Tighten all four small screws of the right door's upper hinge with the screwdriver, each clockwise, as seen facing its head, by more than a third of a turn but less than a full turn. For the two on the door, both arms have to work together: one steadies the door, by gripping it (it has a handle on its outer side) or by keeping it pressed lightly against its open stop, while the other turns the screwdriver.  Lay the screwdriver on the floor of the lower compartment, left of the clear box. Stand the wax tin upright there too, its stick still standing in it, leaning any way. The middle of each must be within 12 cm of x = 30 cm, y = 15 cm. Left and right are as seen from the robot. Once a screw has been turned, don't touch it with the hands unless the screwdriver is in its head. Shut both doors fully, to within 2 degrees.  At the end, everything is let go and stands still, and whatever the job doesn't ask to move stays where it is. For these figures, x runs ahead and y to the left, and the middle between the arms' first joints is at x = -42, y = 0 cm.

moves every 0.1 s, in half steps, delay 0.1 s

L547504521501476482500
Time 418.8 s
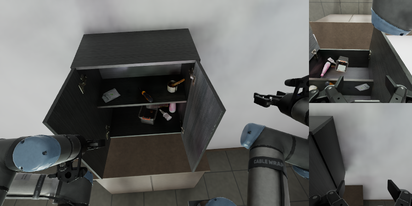C550 R608625364495554584600499507087 L433655324497588548400502492088

L592508540502454464500
L628516564499432448500
L649524581496418436500
L654530602492412429500
L653536618489410425500
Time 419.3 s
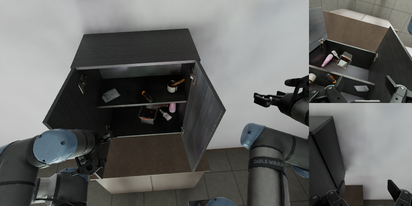C550 R608625364495554584600499507087 L447656330503588548408520468088

L650540636489410421500
L649544650487410419500
L646548661489412417500
L644550669491416417500
L641552675493418417500
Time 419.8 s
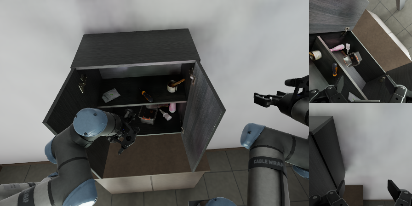C550 R608625364495554584600499507087 L470662350516587547447548430088

L639552677495420418500
L641554677495422416500
L641556675497424416500
L642560673495426412500
L642562671496428410500
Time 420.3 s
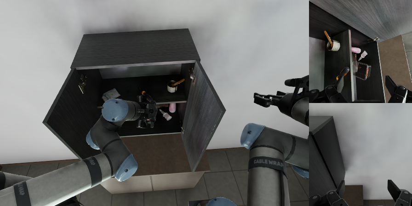C550 R608625364495554584600499507087 L492669376531577555504557418088

L636566673494430405500
L629568674492432403500
L609570685488436399500
L588570694486440397500
L545566705486450401500
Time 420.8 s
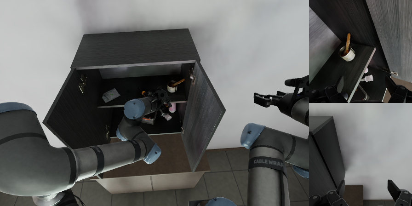C550 R608625364495554584600499507087 L512679402543561566557538428088

L511562711486458403500
L492546662490472429500
L487532611493482451500
L488518563498490474500
L494510532499496486500
